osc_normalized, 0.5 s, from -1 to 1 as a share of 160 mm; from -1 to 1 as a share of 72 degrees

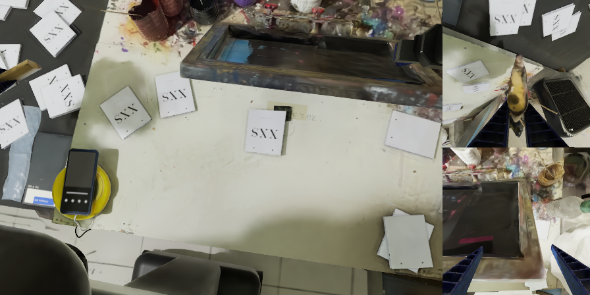R 468 -434 307, 30 0 -95, 2 -100 1, 103. L 386 363 194, 55 -27 -79, 73 62 29, 21. Camera 175 -177 875, 19 10 -98, 16 -98 -7

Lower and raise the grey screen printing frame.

[-0.004, -0.121, -0.373, -0.002, 0.055, 0.003, -1.00, 0.000, 0.000, 0.000, 0.000, 0.000, 0.000, 1.00]
